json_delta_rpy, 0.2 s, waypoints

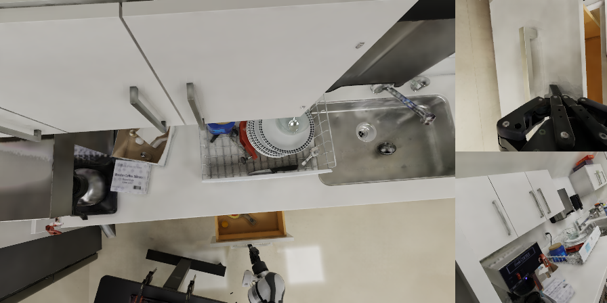R 408 -367 -240, 64 44 -63, 67 9 74, 0. Camera 670 -182 1167, 16 3 -99, 19 -98 1

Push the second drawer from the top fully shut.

{"arm": {"position": {"x": 52.6, "y": 11.5, "z": -0.1}, "rotation": {"roll": 0.2, "pitch": -0.5, "yaw": -1.5}}}
